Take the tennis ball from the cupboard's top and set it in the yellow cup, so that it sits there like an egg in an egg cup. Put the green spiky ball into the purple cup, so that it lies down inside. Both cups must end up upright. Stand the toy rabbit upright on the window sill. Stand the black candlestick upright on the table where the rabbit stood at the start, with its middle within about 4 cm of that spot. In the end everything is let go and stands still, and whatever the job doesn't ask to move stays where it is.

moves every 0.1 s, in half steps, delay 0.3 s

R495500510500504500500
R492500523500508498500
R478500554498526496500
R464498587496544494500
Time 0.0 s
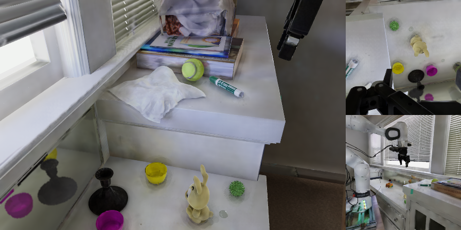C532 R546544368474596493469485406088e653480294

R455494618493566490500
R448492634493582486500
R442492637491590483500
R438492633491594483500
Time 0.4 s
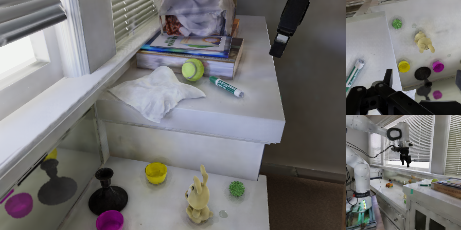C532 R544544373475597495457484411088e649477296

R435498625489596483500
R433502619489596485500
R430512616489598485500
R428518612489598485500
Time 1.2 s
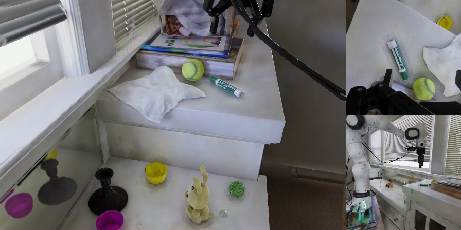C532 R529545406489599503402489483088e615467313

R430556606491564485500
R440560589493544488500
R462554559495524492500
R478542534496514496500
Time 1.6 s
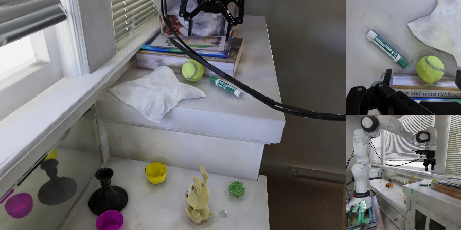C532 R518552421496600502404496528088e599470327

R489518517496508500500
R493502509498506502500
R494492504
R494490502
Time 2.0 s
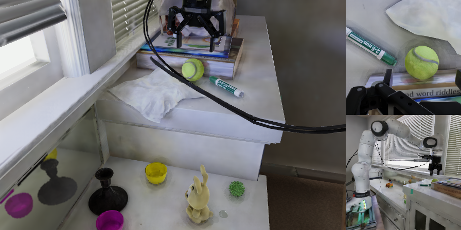C532 R513562430501600500408501540088e588475337

R494492502
R496494500
R496494500
hold
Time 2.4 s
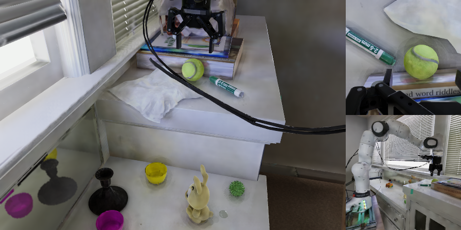C532 R512562430501600500408501540088e587475338

hold
hold
hold
hold
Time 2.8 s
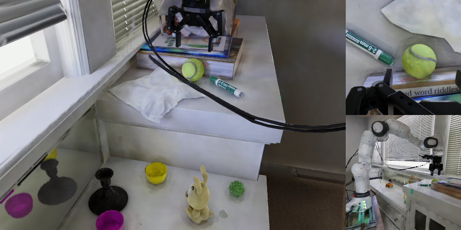C532 R512561431500600500409500542088e587475338

hold
R502514500500500498495
R502528500500500498495
R500556502
R500582502
R500588504
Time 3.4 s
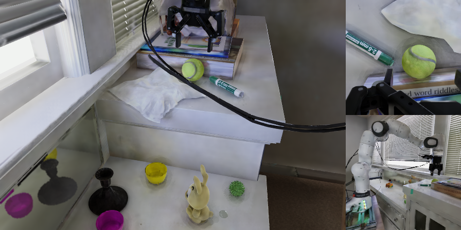C532 R512562430500600500409500542085e587475338

R500586502
R500562502
R500542500
R500522500
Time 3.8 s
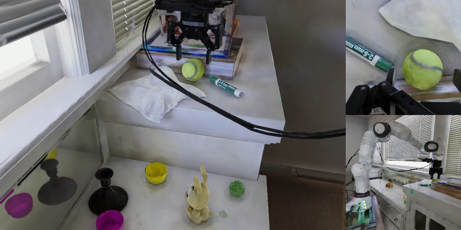C532 R512571431502600498409502542083e585477340

R500510500
R500506500502498504490
R500504500502498504490
R502504498502498504460
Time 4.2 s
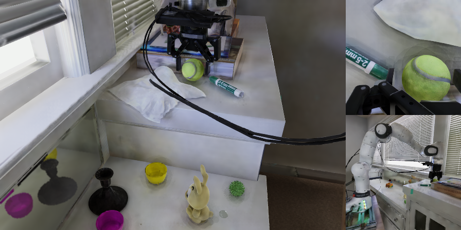C532 R512578431502600498409503542083e584478342

R504502498502498502460
R504498498502498502460
R504496496500498500460
R504496496500498500460
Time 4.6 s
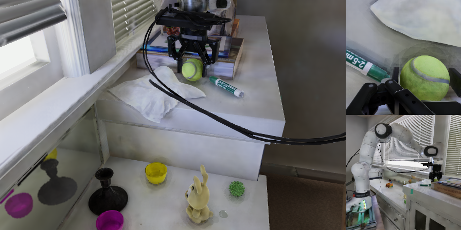C532 R511579431501600499409501542067e584478341

R504496498500498500460
R502496500
hold
hold
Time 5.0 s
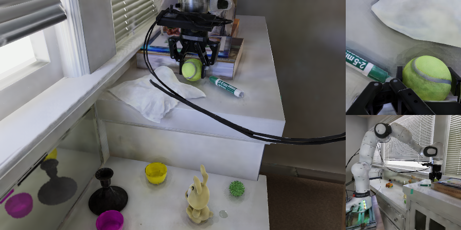C532 R512579431500600499409501542062e584478341

hold
hold
hold
R500486500
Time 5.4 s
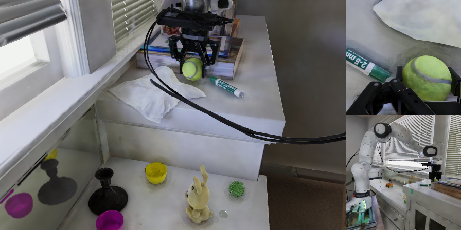C532 R512578431500600499409500542062e585477341

R500474500
R500438496
R499408490
R502400470502498496490
R502404452506498494490
R506432413509498491490
R511460383513500489490
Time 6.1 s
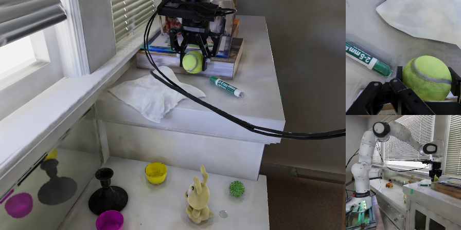C532 R512573431499600500409499542062e586476339

R518492344519500487490
R523512320525498486490
R522528308533498487490
R524538306537496489490
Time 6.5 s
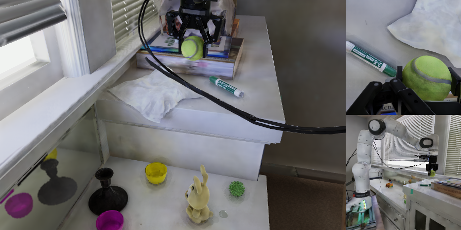C532 R511560419500600504408499539062e593472330

R522548312539496489490
R520552318541496491490
R512560335541496491490
R503566347540496493490
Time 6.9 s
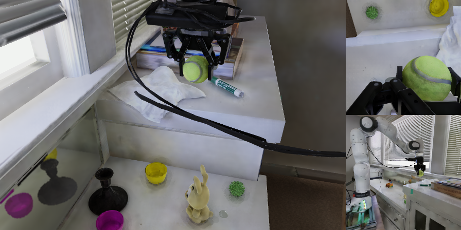C532 R511564395507599514407501536062e603467318

R488570389536496495490
R472570424532496496490
R454570477528498498490
R437576513524498498490
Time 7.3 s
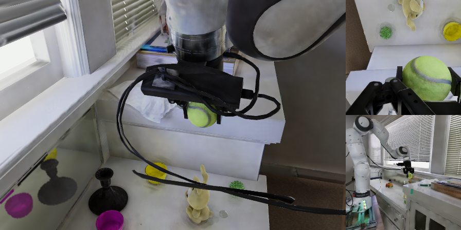C532 R513575363513593534405502532062e610467308

R416586560524498496490
R399594596526498494490
R385600629526498494490
R379608647526500494490
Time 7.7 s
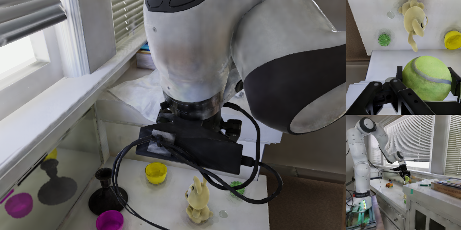C532 R510585357514587547404500528062e603467309

R386616645522500494490
R396622636520500497490
R415620601514502499490
R431614571510502501490
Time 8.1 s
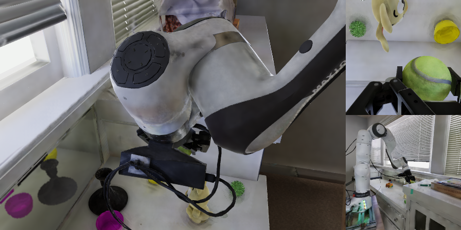C532 R500598373516579559403501525062e585472320

R445594542506502504490
R456574525506502506490
R463548517506500506490
R467532513506500506490
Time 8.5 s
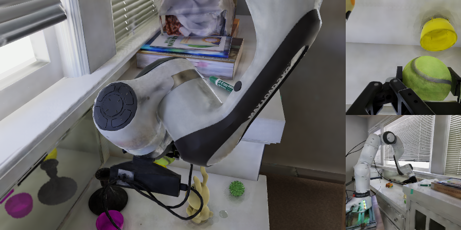C532 R493615386519576563403503525062e568483331

R469516512506500506490
R471508512504500506490
R473506514504500506490
R475504514504500506490
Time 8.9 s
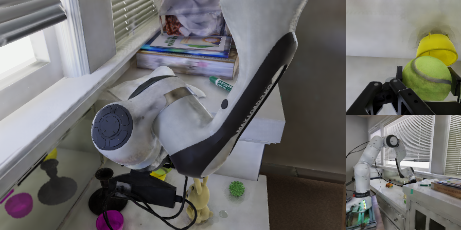C532 R491622387519576563403503525062e563488334

R475506512504500506490
R475506512504500506490
R479506510504500504490
R484506507
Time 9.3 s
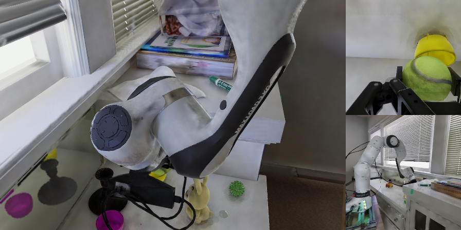C532 R490623388519576563403503525062e562488334

R492504503
hold
hold
R502496500
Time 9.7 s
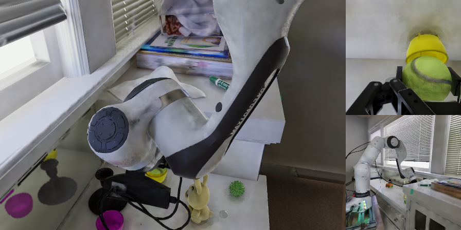C532 R488623389517575564403501525062e561489335

R504496500
R504496500
R504496500
R504496500
R504496500
R504496500
R504496500
R504506498
R502514498
R502514498500500500516
R502512498500500500516
R502512498500502500516
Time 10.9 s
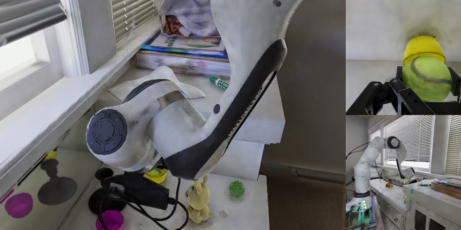C532 R487624389517575564403500525062e560490335

R502510498500502500510
R502498498
R502486498
R507456491500496500500
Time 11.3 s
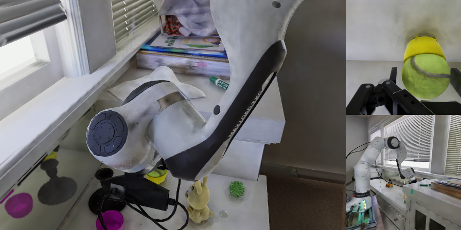C532 R487624389517575564403500525077e560490335

R513424485500492500500
R537390459502476500500
R561370435502462498500
R587368403502446498504
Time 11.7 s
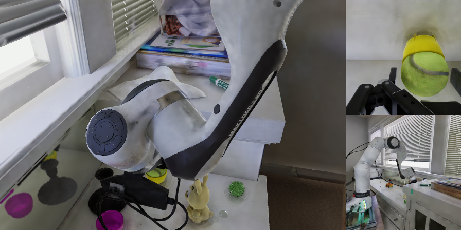C532 R487623389516574565403499525077e561489334

R605374382502436498500
R620400365502432498507
R627424354504430498500
R627460346504434498500
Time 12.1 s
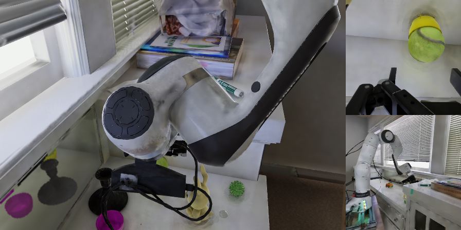C532 R489609384507573568401499512077e571480328

R621486345504438498500
R604506364504452498500
R588516385504466500500
R559522425502480502500
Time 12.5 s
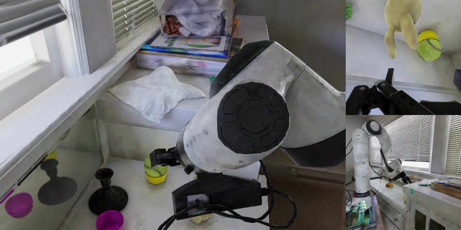C532 R504598360482572567403499475084e598468313

R535526455500490502500
R513526485500494502500
R498526502
R494522504
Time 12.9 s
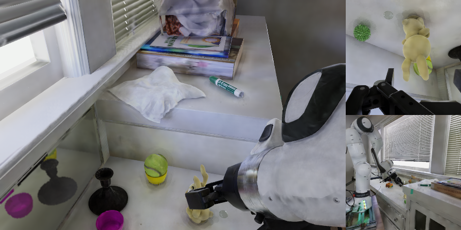C532 R516600345472571565409501459084e611467306

R494518504
R494512502
R490508503
R490506503
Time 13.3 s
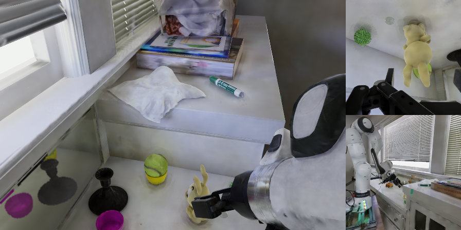C532 R518603343470570565410501457084e610467306

R490504503
R492506503
R494504498
R496504496
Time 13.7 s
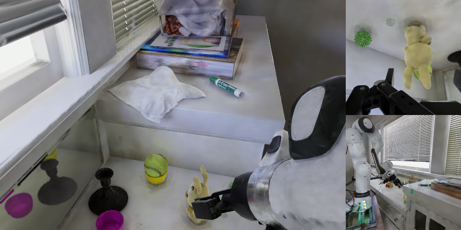C532 R518604344470570565410501457084e609467306

R498502496
hold
hold
hold
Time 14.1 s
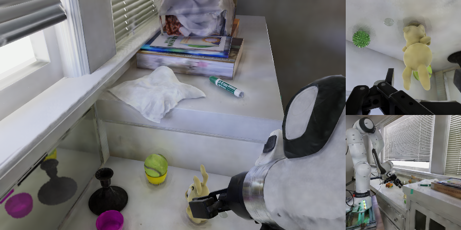C532 R517605344470571564410501457084e608467306

hold
R499506508
R495516516
R488532529
R483544537
R478560548
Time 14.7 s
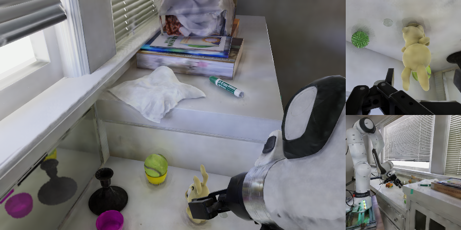C532 R516605344470571564410500457084e607467307

R472570556
R474568556
R474564554
R479548542
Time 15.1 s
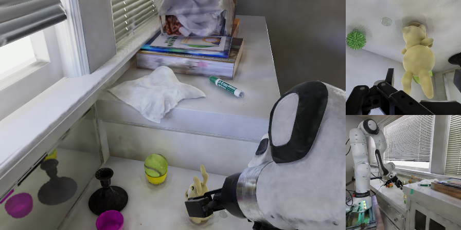C532 R514610349468570564410499456084e600468311

R484534531
R490520521
R495508516
R497502514504502502492
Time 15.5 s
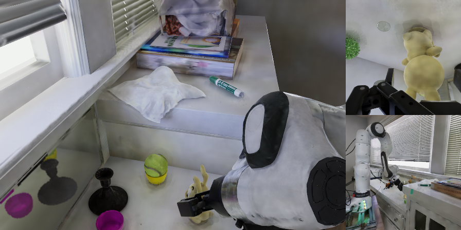C532 R512617354469572562410499456084e589470318

R499498514504502502492
R501496514504502500489
R503496514504502500495
R501498510504502500460
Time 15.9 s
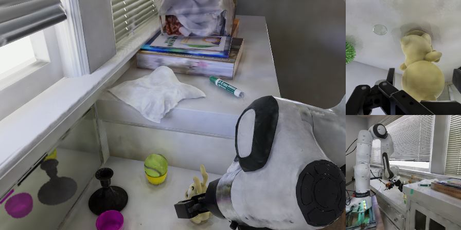C532 R510620355469572562410499456079e585472320

R500498506504500500460
R500500500502500500460
R498500498502498500460
R498500496502498500460
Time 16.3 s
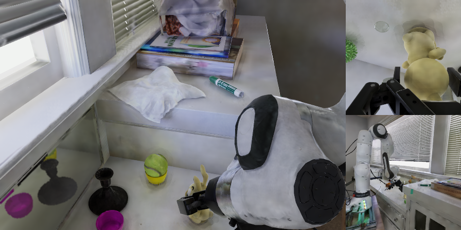C532 R511620357470572563409499457063e585472320

R500500496500500500460
R500500498500500500460
hold
hold
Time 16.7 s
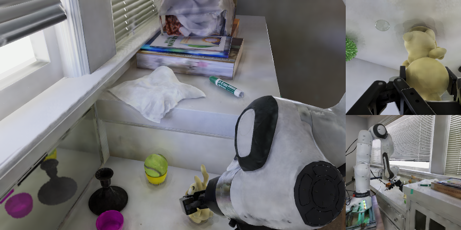C532 R510620357470571564410500457054e585472320

hold
R500488500
R500474500
R498436498
R496398494
R481350487500496500490
R472318480500492500490
R456304477500484502490
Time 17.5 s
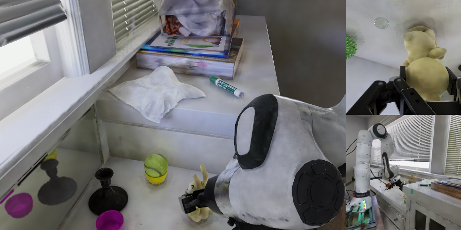C532 R510618358471571564409500458054e588471318

R444302478500476502490
R425316486500468502490
R403330493500462502490
R382346503500458500490
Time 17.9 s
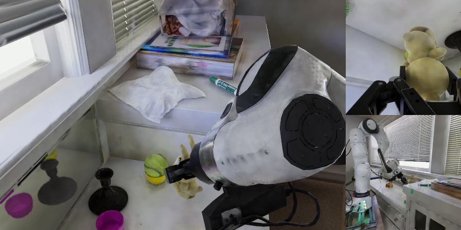C532 R502595356469571563410500456054e603467311

R368360508500456498490
R357372513500456498490
R345380514500456498490
R335392516500458498490
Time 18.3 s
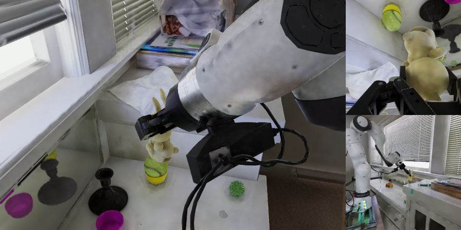C532 R488570355458570557419499441054e614467307

R327400519500460498490
R335424518500466498490
R345444520500472500490
R373478516500482500490
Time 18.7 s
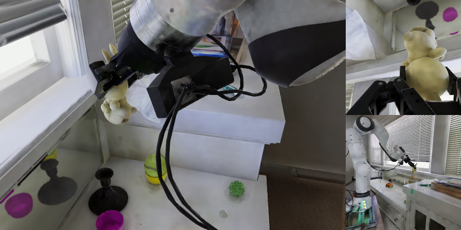C532 R468550357448571548432499427054e609467311

R397504514500488500490
R427520510500492500490
R446524506500494502490
R464516505500494502490
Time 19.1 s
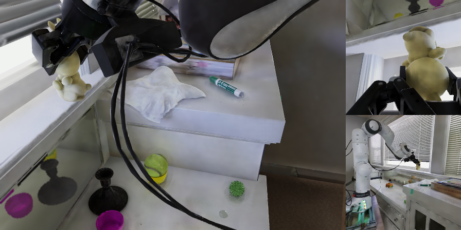C532 R450543359444571542440500420054e598468315

R474506504502494504490
R482496503502496504490
R486494501
R488494501
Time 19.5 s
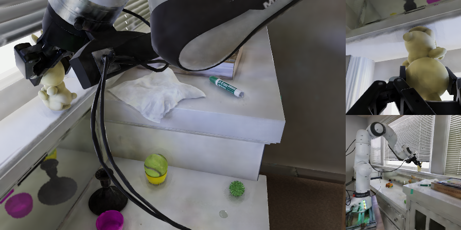C532 R442548360444572540442500419054e589470318

R490494501
R490494501
R490494501
R492494501
R494494500
R496494500
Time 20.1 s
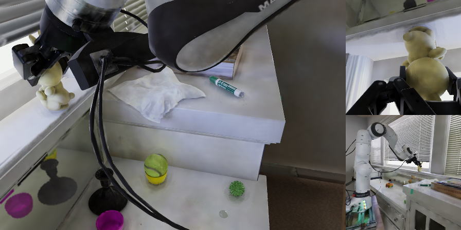C532 R441548361443572541443501418054e588471318

R498496500
hold
hold
hold
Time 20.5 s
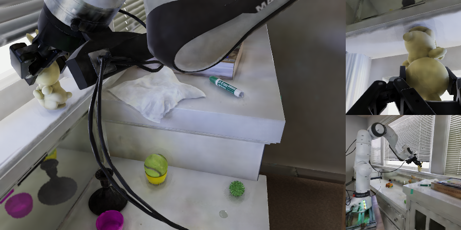C532 R440547361442571540443500418054e587471319

hold
R502504500
R502508500
R502508500500500500527
R502506500500500500527
R502504500500500500527
R502502500500500500520
